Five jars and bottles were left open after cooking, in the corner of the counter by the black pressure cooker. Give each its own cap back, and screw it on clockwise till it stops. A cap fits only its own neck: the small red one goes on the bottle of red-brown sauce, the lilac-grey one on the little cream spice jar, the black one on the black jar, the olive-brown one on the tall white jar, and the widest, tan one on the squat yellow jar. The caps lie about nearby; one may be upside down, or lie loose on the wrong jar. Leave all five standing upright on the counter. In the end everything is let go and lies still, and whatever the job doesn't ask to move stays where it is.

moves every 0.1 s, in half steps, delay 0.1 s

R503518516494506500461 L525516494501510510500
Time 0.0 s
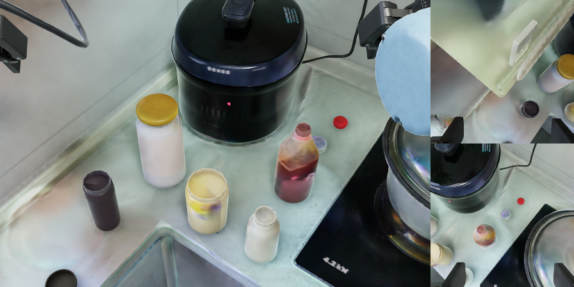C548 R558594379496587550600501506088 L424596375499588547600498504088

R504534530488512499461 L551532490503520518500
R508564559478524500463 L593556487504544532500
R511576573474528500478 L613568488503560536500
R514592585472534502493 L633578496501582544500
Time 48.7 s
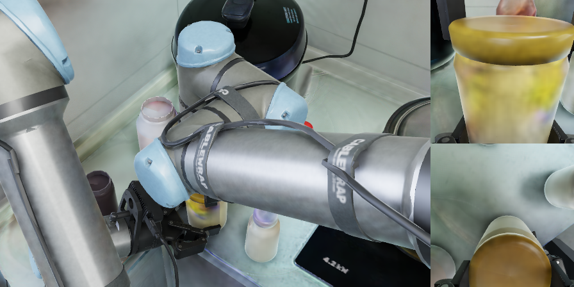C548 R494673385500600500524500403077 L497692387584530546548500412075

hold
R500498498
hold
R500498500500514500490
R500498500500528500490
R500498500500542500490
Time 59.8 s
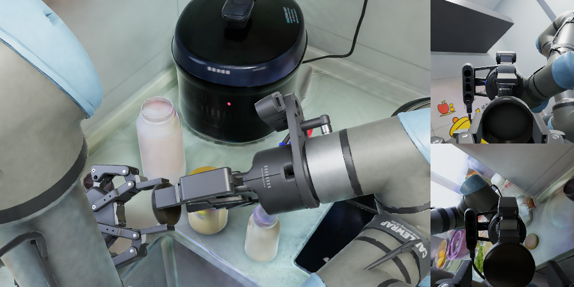C548 R483622341409541507539579547077 L484621341591459493514546412052

hold
hold
hold
hold
R500498500502498500479
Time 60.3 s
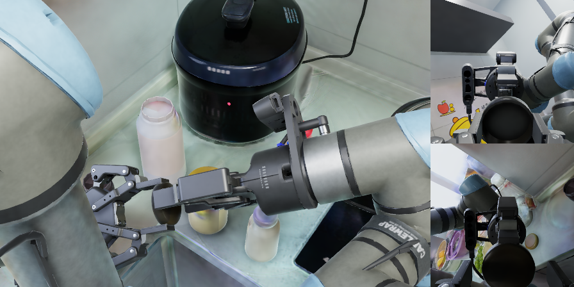C548 R482622341409541507539579547077 L484621341591459493514546412052

R500498500502498500479
R500500500502498500475
R500500500500500500490
R500500502500500500460
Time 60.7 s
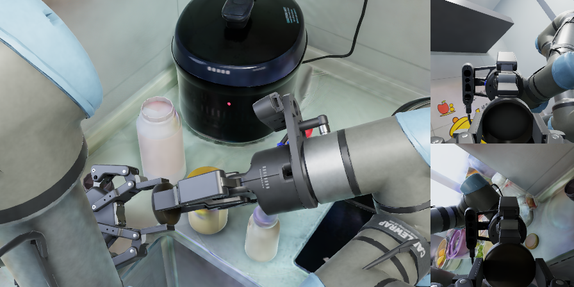C548 R482622341409540506538579548054 L484621341591459493514546412052

R500500500500500500460
R500500500500500500460
R500500500500500500460
hold
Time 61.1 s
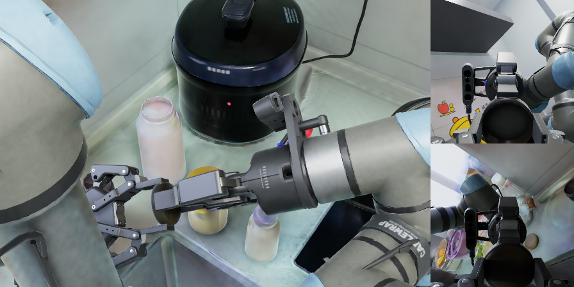C548 R482622341409540506538579548053 L484621341591459493514546412052

hold
L500500500500500500516
L500500500500500500516
L500500500500500500516
L500500500500500500511
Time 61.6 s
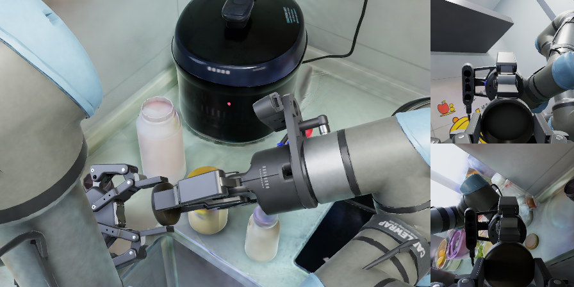C548 R482622341409540506538579548053 L484621341591459493514546412068

hold
hold
R520490500 L476512504498502504500
R542482501500500498490 L451524506497504508500
R539488519501496488490 L424544524466512530500
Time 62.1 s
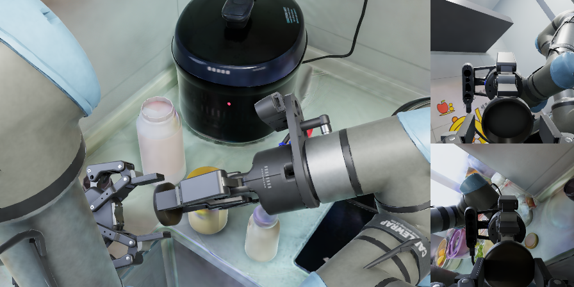C548 R484621341409541506539579548053 L482622341592461493513546412068

R519504538502492480490 L419556538434518547500
R490520551502486474490 L424558548398510546500
R480528555502484474490 L437554543389498536500
R468532554504482474490 L449548540384484521500
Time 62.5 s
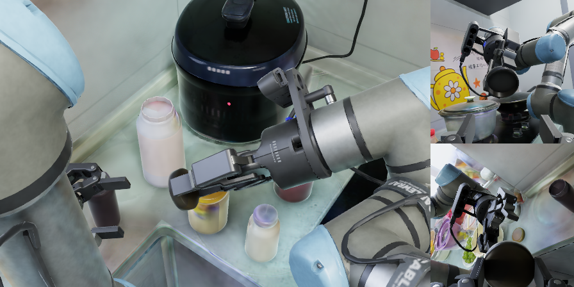C548 R487622348414551501545574551053 L468632348598482498499505400068

R466534554504482474490 L453546539385480515500
R464534551504480476490 L455542537383472503500
R464534551504478476490 L455542537384470499500
R464534551506478476490 L455542535386466489500
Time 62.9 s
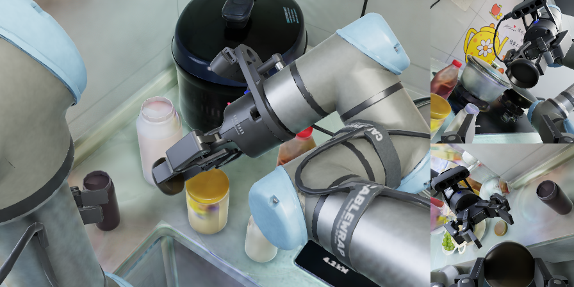C548 R481628358424564493550565558053 L459640355598496519513437424068

R462536551508476477490 L457542535387462483500
R462536551508476477490 L457540535390458476500
R462536549508474477490 L457540535392456470500
R464534549510474477490 L457542535396456464500
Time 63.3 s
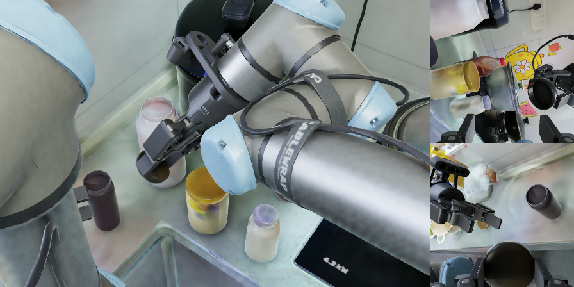C548 R473636368438577485549553569053 L450649362590509543512401496068

R464536549512472477490 L459542533397452458500
R462536551514468475490 L461544533401452452500
R462538553516466471490 L461544533404450449500
R460540555523460466490 L463548535404454445500
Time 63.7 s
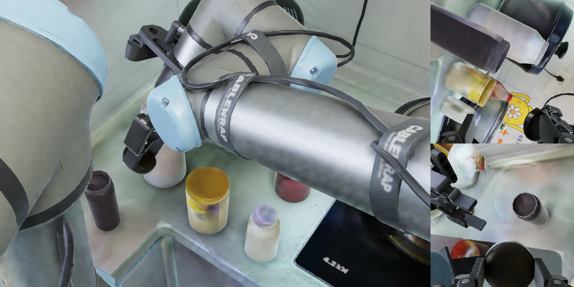C548 R467641376451585481543542580053 L444656367579517559482415550068

R462544557529456460490 L467550538404454443500
R464544557534452452490 L479554537412460443500
R468544556538452449490 L491556533418462444500
R477534544531460456490 L502546524439474453500
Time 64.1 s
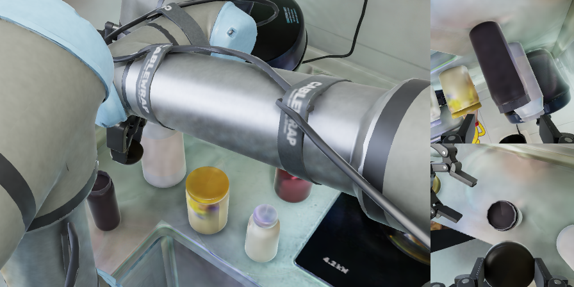C548 R461649387480597489526516595053 L438665374570528566442467575068

R483526533523470466490 L505534518455480462500
R493512516509486483490 L505516508479490480500
R496506506505494492490 L504506504491494491500
hold
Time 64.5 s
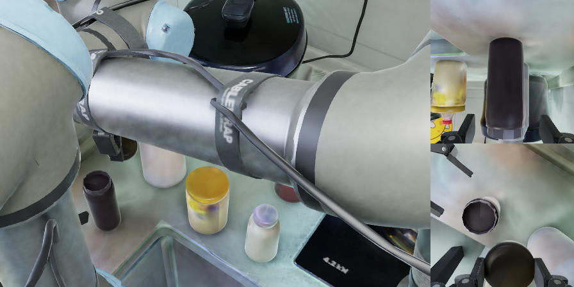C548 R458653392500600500511500599053 L439671377568531566430500572068

hold
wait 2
L511506511
L524510522
L536516533
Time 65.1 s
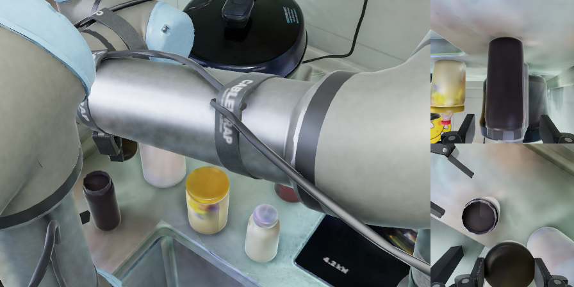C548 R458654392500600500511500599053 L440671378568531567430500571068

L538516533
L532514528
L524510522
L515506513
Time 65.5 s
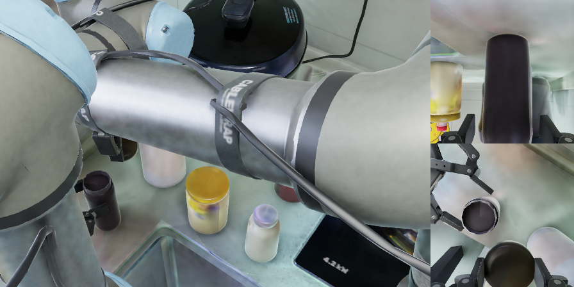C548 R458654392500600500511500599053 L446674383568531567430500571068

L510504507
L506502502500502498460
L504502502500502498460
L502500502500502500460
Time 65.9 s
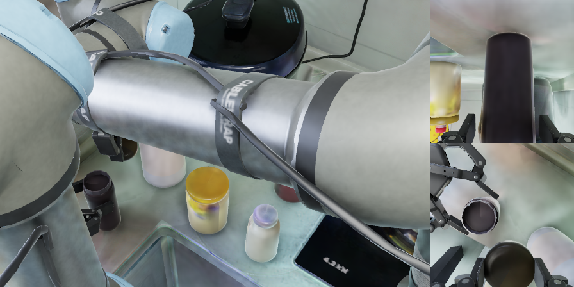C548 R458654392500600500511500599053 L448674385568531566430500572060

L500500500500500500460
L498500500500500500460
L500500500500500500460
L502498504
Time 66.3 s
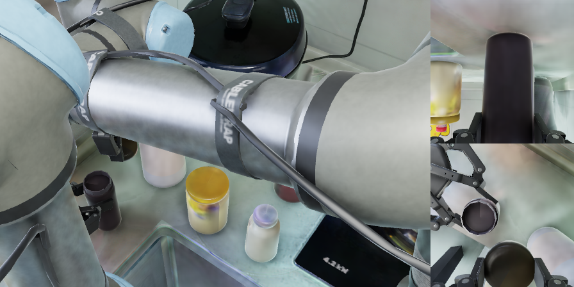C548 R458654392500600500511500599053 L448674385569531566431500572053

L506496506
L511496515
L514496521
L520498528
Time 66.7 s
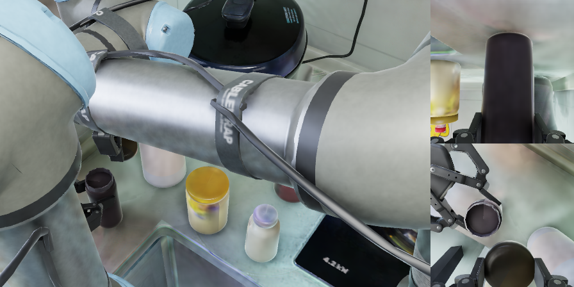C548 R458654392500600500511500599053 L449674387568531566431500572053

L522498528
L522502528
L522502526
L517504519
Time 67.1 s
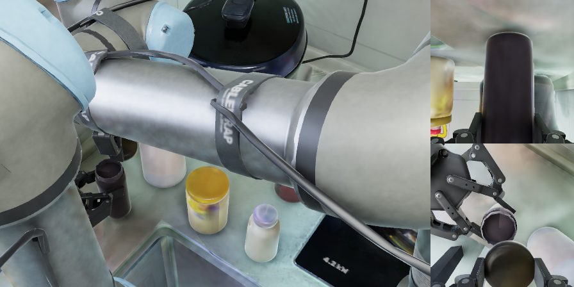C548 R458654392500600500511500599053 L453674392568531566431500572053

L511504513
L504504504
L504502502
hold
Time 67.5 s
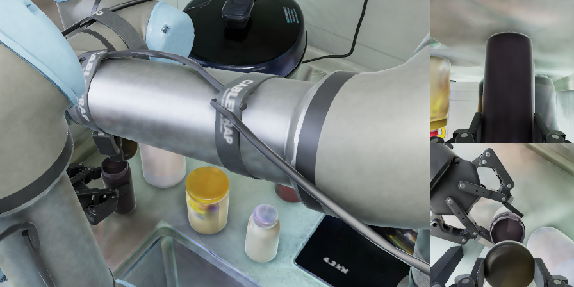C548 R458654392500600500511500599053 L454674394568531566431500572053

hold
hold
hold
R488520501
R476540502
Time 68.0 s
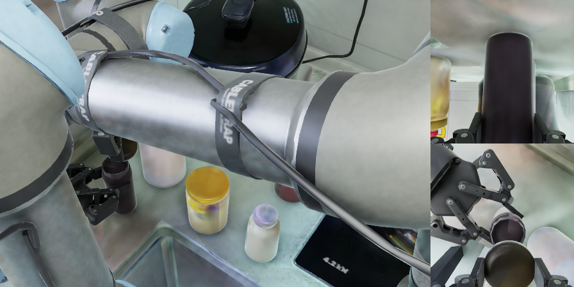C548 R458654392500600500511500599053 L454674394568531566431500572053

R472554504
R478554502
R488540501
R494530500
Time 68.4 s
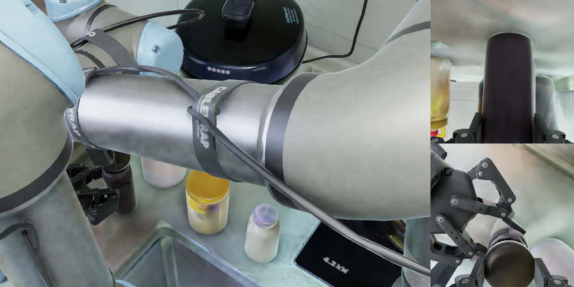C548 R454662393500600500511500599053 L454674394568531566431500572053

R500514500
R500510500
R500504500
R500504500
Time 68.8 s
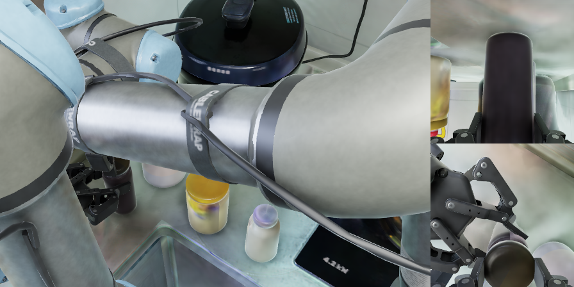C548 R453664393500600500511500599053 L454674394568531566431500572053

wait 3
R500504500
R500504502
R500504502
R500504500
R500504500
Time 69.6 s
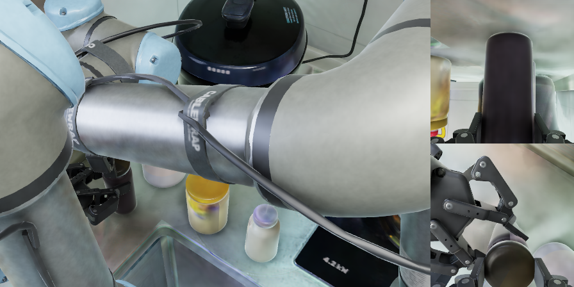C548 R453665393500600500511500599053 L454674394568531566431500572053

R500504500
R500500500
hold
R500498500
R502496498
R502494498
R502496498
R500498500
R500500500
R498500502
R498502502
R498504502
R500500500
hold
R502498498
R502496498
R502494498
R500496498
R500496498
R500496500
R498498502
R498500502
R496500504
R498502502
R500500500
hold
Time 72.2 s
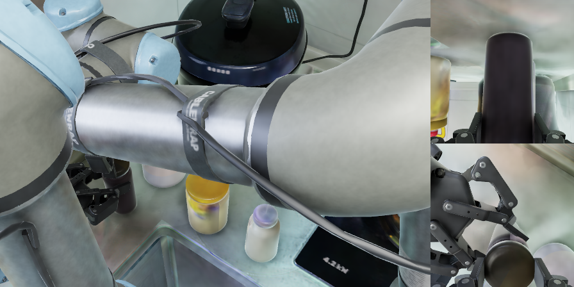C548 R453665393500600500511500599053 L454674394568531566431500572053

R500498500
R500496498
R502494498
R502494498
R500496498
R500496500500500500514
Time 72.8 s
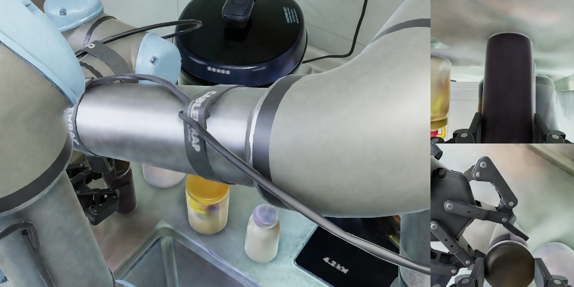C548 R453665393500600500511500599053 L454674394568531566431500572053

R500496500500500500511
R500496500500500500511
R500496500500500500506
R500496500500498500500
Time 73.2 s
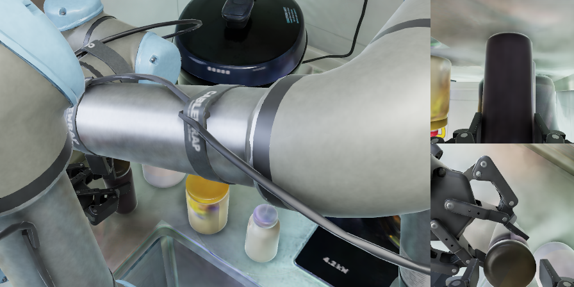C548 R453665393501600500511500599064 L454674394568531566431500572053

R500498500500496500500
R498504500
R498510500
R500510500500500500460
